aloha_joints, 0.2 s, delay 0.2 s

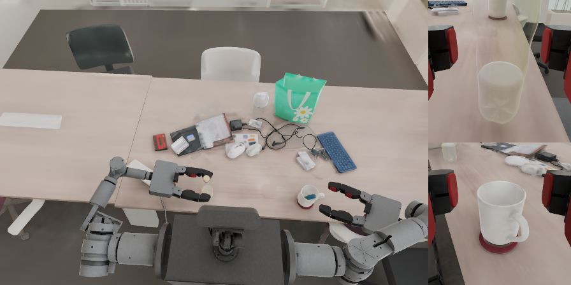R joints -16 25 67 38 -103 -123 21, 334 -487 161, 45 85 -28, 89 -46 3, 106. L joints -103 -65 109 -85 -105 78 84, 379 86 112, -4 -98 -22, -100 4 1, 106. Camera -147 21 1364, 53 3 -84, 6 -100 0
[-1.800, -1.138, 1.901, -1.478, -1.828, 1.358, 1.463, 1.00, -0.288, 0.436, 1.163, 0.667, -1.800, -2.155, 0.370, 1.00]

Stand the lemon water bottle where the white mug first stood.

[-1.799, -1.128, 1.882, -1.459, -1.840, 1.376, 1.486, 0.64, -0.287, 0.439, 1.160, 0.675, -1.800, -2.146, 0.363, 1.00]
